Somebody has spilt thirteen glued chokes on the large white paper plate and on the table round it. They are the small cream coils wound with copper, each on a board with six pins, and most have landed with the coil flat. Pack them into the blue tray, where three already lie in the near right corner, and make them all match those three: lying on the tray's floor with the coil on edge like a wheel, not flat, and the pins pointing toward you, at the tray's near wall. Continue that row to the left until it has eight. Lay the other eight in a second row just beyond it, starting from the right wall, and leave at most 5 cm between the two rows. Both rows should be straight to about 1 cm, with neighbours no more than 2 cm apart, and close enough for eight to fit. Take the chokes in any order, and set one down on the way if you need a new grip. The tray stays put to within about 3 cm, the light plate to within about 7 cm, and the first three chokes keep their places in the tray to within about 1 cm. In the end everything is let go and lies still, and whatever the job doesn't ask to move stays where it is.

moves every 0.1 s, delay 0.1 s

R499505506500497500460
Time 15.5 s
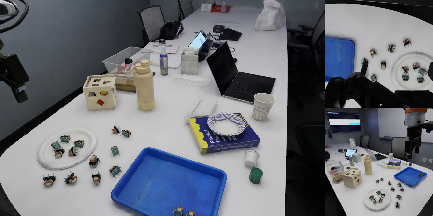C534 R410565354506600493406508533088e395473242

R498510512499495499460
R494519522498490499460
R490527530497485499460
R484539540495479499466
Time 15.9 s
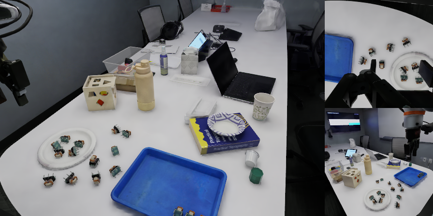C534 R409569358507599493404509527057e396470249

R479548549494475499475
R473557556493471500485
R470563560492468501494
R468567561492467501500
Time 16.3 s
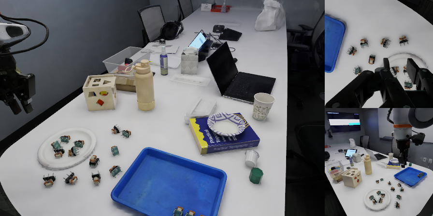C534 R405581368511599492401512505032e399464266

R468568561492467502500
R467568561492467502500
R466568560492467503500
R465567561492467502500
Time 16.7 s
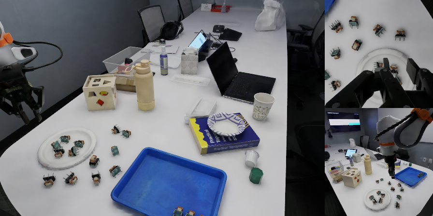C534 R397600383515598489405512471032e404463297

R465567562492467502500
R467567562491467500500
R471566562490467499500
R474565561490467498500
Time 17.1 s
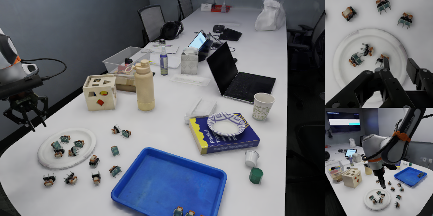C534 R386621400519597488423507437032e407475328

R478563560490468498500
R482554552491472497500
R486546545493475497500
R492529528495480497500
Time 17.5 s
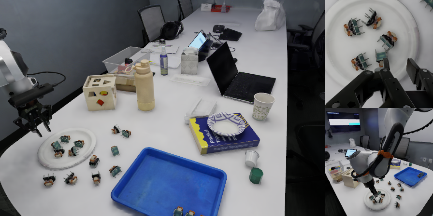C534 R380636411523596486442502418032e407489345

R497514514496485497500
R502502507498490497500
R504494506499494497500
R505492507500496497500
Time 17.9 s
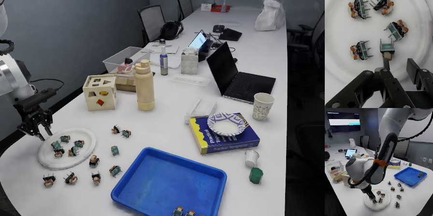C534 R378644414525596486454499411032e405497351

R505492506500497497500
R504493505500498497500
R504493505500498497500
R503494504
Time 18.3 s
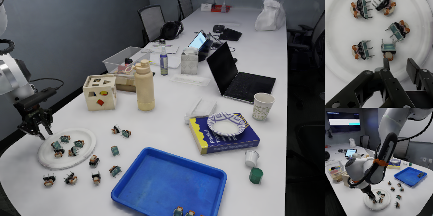C534 R378643415526595486455499411032e405497351

R503495503
R502496501
R502497500
R502498499
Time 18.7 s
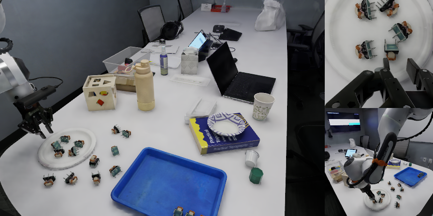C534 R378642416528595486456500410032e404497351

R501499499
hold
R500500498
R500500498
R500500498
R500500498
R500500498
R500500498
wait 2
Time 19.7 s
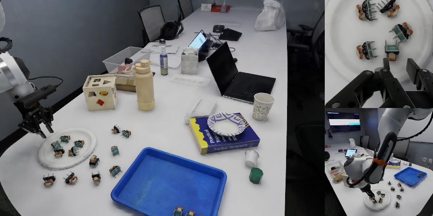C534 R379642416528595486456500410032e404497351

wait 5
R498510505501500501500
R496519510502500501500
R496527510
R496535510
R496540510502501502500
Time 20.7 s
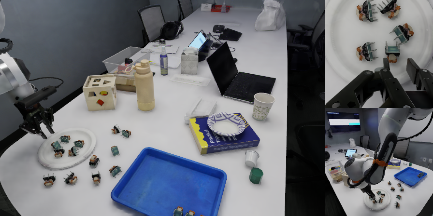C534 R379644416529595487458500409032e403499351

R496541510502502502500
R498535506501502501500
R499528501500502500500
R498521503
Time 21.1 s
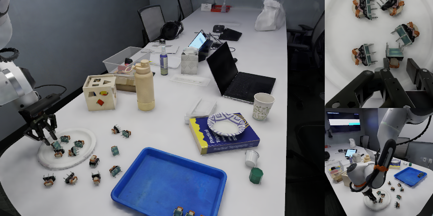C534 R381652415529595486458499409032e403502354

R496515506
R495512508
R494511509502502501500
R494511509502502501500
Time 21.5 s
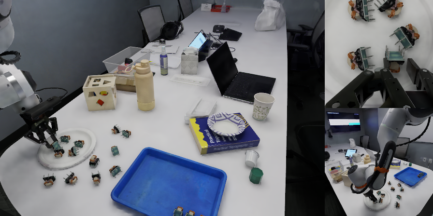C534 R381653414529595485458498409032e403504355

R495511507
R497509505
R499506503
R500502502500500500468
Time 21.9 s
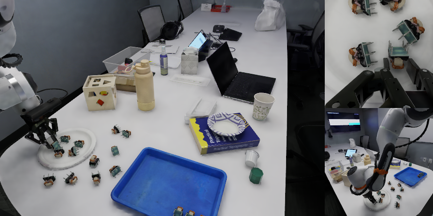C534 R380656415528595486457499410032e403506356

R500499501500500500468
R500498500500500500471
R500497499500500500481
R500498498500500500486
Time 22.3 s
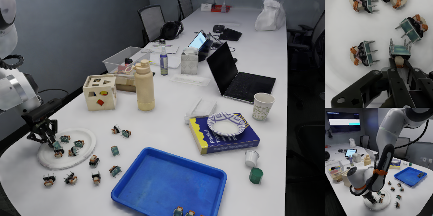C534 R380657416528595486457500410015e403507356

R500498498500500500486
R503486491498500499486
R505475483496500499490
R506465482496500499490
R506457480496500499490
R504456482496500500490
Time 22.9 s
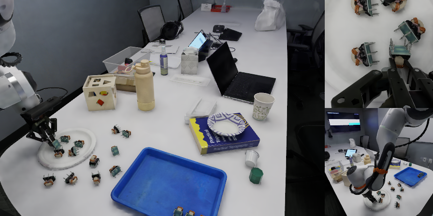C534 R380652416529595486457500410015e403504354

R504459483495500501490
R501473492497500501490
R499487501499499502490
R499495499
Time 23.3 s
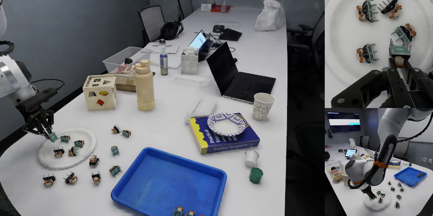C534 R380644417530595488456502410015e403498351

R499498497
R499498496498499502490
R499498496498499502490
R499498496498499502490
R499498496498499502490
R499498496498499502490
R499498496
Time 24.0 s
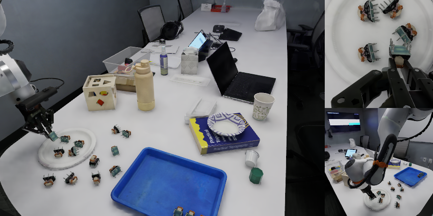C534 R380644417529595487457502410015e403498351

R500498497
R501498497
R501499497
R500499497
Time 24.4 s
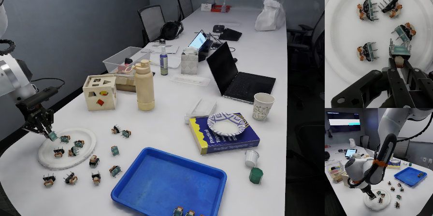C534 R380644416528595487457500410015e404498351

R500499497
R500498498
R501498499
R501498500
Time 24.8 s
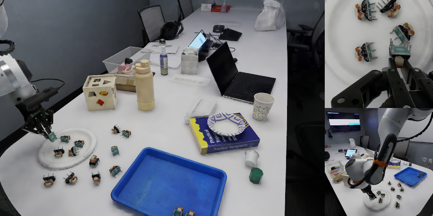C534 R379644416528595486457499410015e404498351

R501498500
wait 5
R504496496501503500490
R508491491502505501490
R520484483503509502490
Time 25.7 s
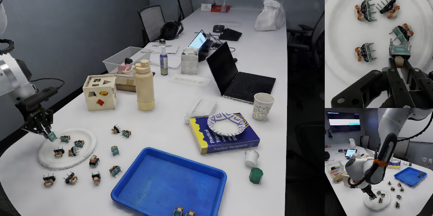C534 R380643415528595486457499410015e405497350

R530479477505513502490
R545474468507518503490
R556472461508523503490
R567473456508527503490
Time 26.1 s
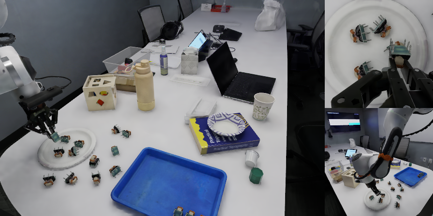C534 R391637407524596484443500418015e410488343

R573475453508529503490
R575480453508531503490
R576484454507532503490
R576489456506531503490
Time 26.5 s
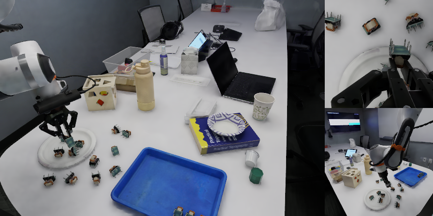C534 R416632393516597482421502439015e418478332

R576493459505530503490
R576498461505530502490
R577501463504530502490
R579508465503529502490
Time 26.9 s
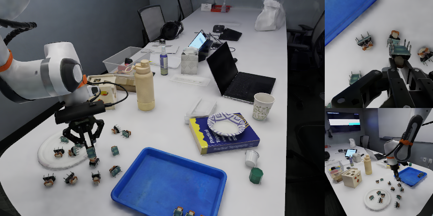C534 R440630378508597479405501469015e425473323

R581513467502529502490
R584518468500529502490
R586523468498529502490
R586527470497528501490
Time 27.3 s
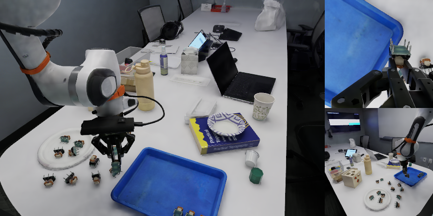C534 R462632366500597477400500497015e433473319

R586530471497527501490
R577530474496523501490
R569528476496520501490
R553521479497515501490
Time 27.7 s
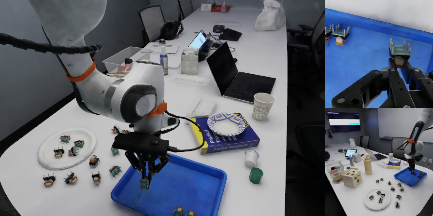C534 R486637353493597476404500527015e443478319

R541513480498512500490
R526509489499506500490
R516506497
R509505503
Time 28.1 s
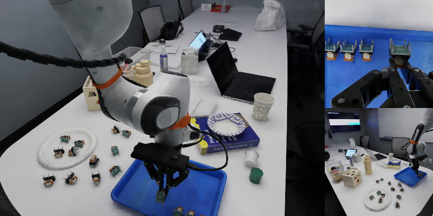C534 R496640345490596476408500539015e449481319

R507506506
R507506506
R506506505
R507512506500499500490
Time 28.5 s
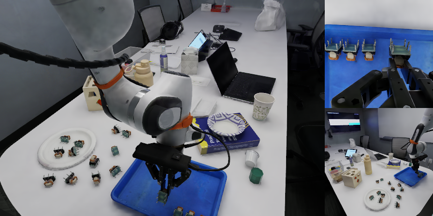C534 R498640346490596476408500539015e450482319

R508518506501499498490
R508524504
R509529502501499497490
R509531500501499497490
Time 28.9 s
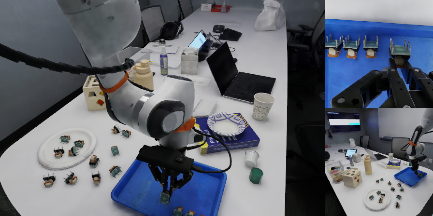C534 R499645347489596475408500539015e453486322

R510532498501499497490
R509527498501500497490
R508521497501500497490
R504512496501500498490
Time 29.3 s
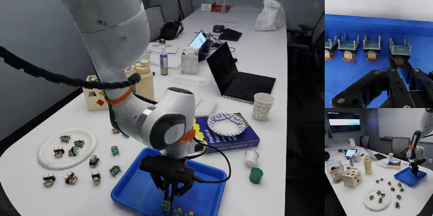C534 R500653346489596475408500539015e456491325

R500505495500500500490
R500501497
R501499498
R501499498
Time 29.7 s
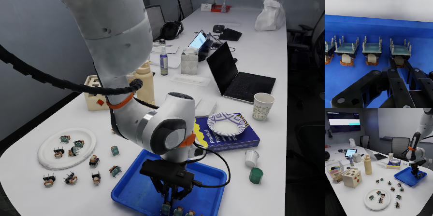C534 R500655345489596474408500539015e458493325

R501499498
R501499498
R501499498
R501499499
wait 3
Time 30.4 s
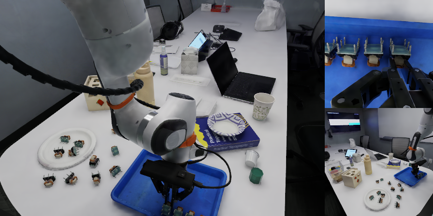C534 R500655345489596474408500539015e458493325

hold
hold
R499499499500500500514
R498499499500500500511
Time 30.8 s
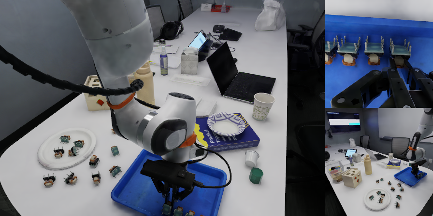C534 R500655345489596475408500539015e458493325

R498499499500500500511
hold
hold
hold
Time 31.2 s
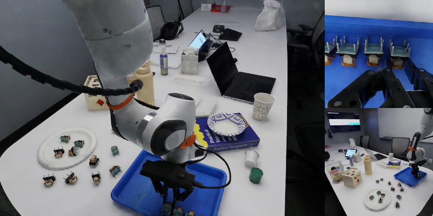C534 R500655345489596475408500539026e458493325

hold
hold
hold
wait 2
R496490498
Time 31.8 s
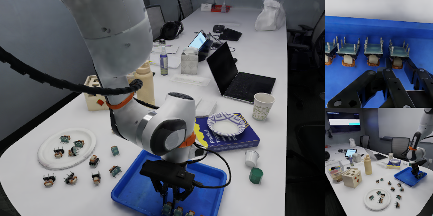C534 R500655345489596475408500539026e457492325

R493479496499500502500
R491465497
R489454499498501502500
R484450503497503502500
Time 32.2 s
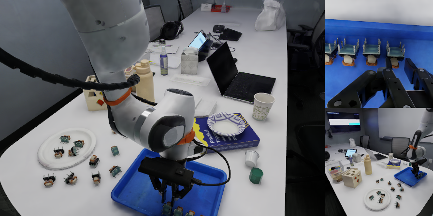C534 R499650345489596475408500539026e456489323

R480450508495505502500
R472458518492507503530
R465467527489509503530
R455480541486511503528
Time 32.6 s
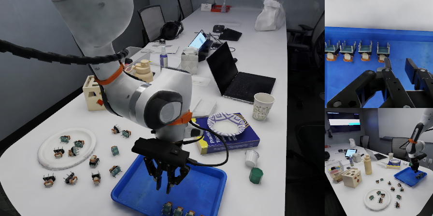C534 R495637347487595472409500542032e448481319

R449490551483513503519
R444501560482514503510
R441509565481515503500
R441522565480515503500
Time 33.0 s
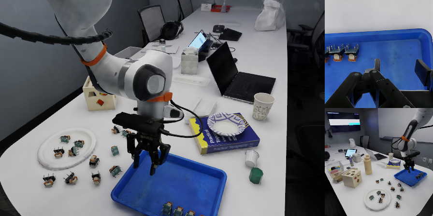C534 R479631360482590460414505550056e442481325

R441531564480514503500
R447536556482512502500
R451538549484511502500
R458532534487509501500
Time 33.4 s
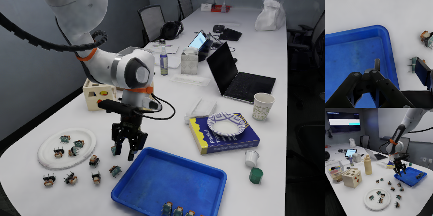C534 R459637378476582447420514558056e440492339

R463525522491507500500
R475516513494505500500
R485508508495504500500
R492503507496504500500
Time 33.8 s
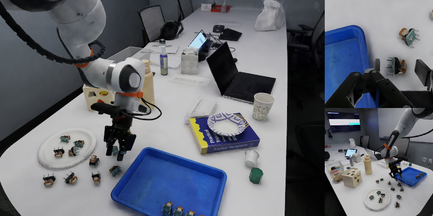C534 R452642382475579444421517560056e439499345

R494502506497504501500
R494503505497503501500
R494503504497503501500
R495504504497502501500
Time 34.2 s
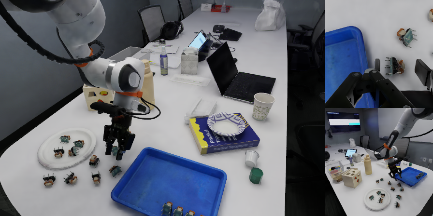C534 R451642383474579444422518561056e439499345

R497505504
R499504502
R500503501
hold
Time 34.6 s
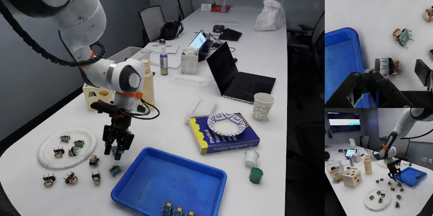C534 R449643384473577443423518561056e439501347

R501498499
R501497499
R501498499
R500498499
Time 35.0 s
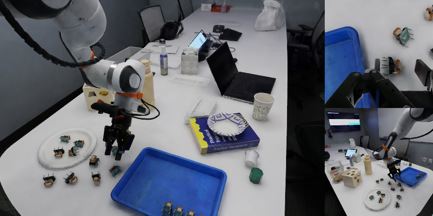C534 R450643384473577442423519561056e438502347

R499498499
R499498499
R499498499
R499498499
R501506500
R502514502502499499500
R504522500
R505530498
R505536496
R505539495
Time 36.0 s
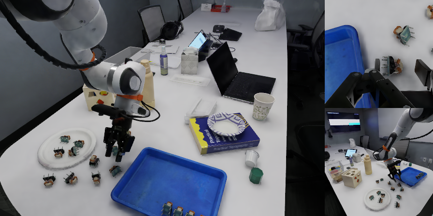C534 R450646383473577442423519561056e439504348

R502533493501499500500
R499526491500499500500
R500518495
R502513498
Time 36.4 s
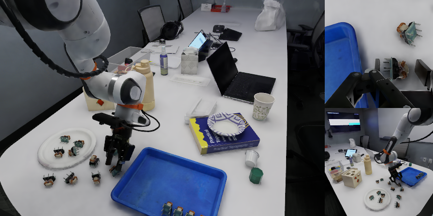C534 R449653380472576441424519562056e440507350

R503511501
R503510502
R503510502
R503510502
R503509501
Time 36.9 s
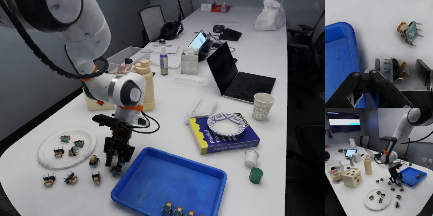C534 R449654380472576442424519562056e440508350

R502507499
R502504499501499500460
R502501499501499500460
R502499499500499500460
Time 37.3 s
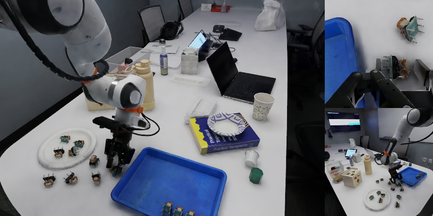C534 R449656380473577443424519562049e440509350

R501498499500499500460
R501499499500499500460
R501499499500499500460
R498486494499500501460
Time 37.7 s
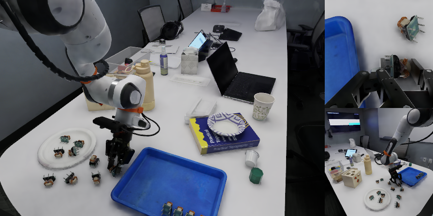C534 R450657380473577443423519561041e440509350

R495473488498500501490
R494463488
R494455488
R494455491
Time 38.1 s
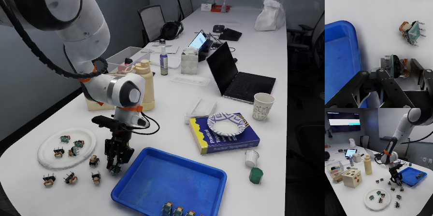C534 R449653379473577442423519561041e439506349

R494458493498501502490
R498473499499501501490
R501487505500501501490
R500494504
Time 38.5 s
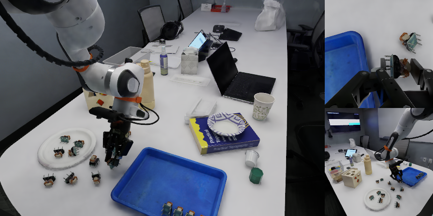C534 R450644379474578443423519561041e438500346

R499497502
R499497502
R499497502
R499497502
R499497502
R499497502
R499497502
R499498502
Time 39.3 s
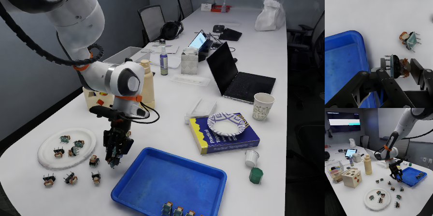C534 R450644379474577442423519561041e438500346

R498499501
R497500501
R497501501
R497502501
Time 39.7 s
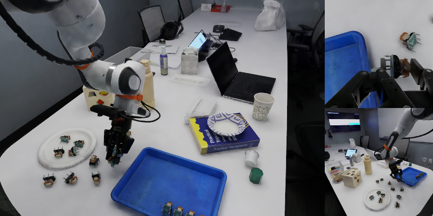C534 R451643379473577442423519561041e438500346

R497502501
R498501501
hold
hold
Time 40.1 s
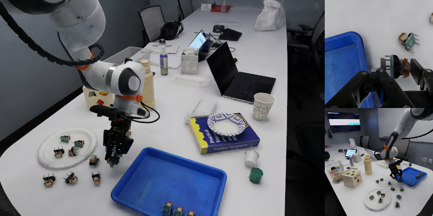C534 R450644380472577442423519561041e438500346

R505497497501500495490
R510494494500500490490
R520487489499501480490
R529480483498502471490
R540473477498504460490
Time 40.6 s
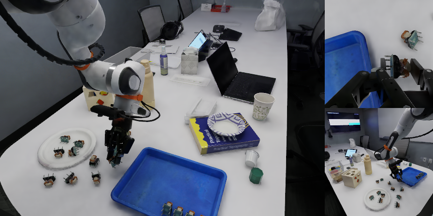C534 R454643379479578441427528562041e436498346

R546469473499505452490
R553469471501507446490
R556471470504509444490
R559477471509510444490
